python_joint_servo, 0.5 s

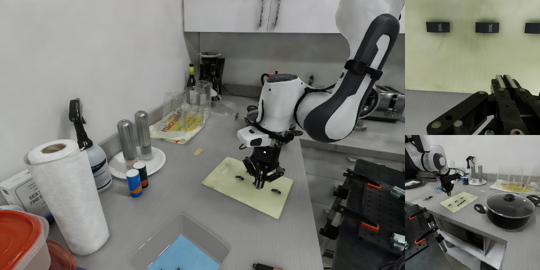R joints -6 22 20 -145 -30 165 -56, 421 156 58, 2 2 -100, -99 -14 -2, 6. Camera 259 645 495, 56 -69 -47, -77 -63 1
arm.servo_j([-0.110, 0.376, 0.358, -2.533, -0.521, 2.873, -0.983])
arm.gripper.move(0.006)

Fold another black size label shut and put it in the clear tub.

arm.servo_j([-0.025, 0.365, 0.468, -2.405, -0.419, 2.697, -0.924])
arm.gripper.move(0.000)
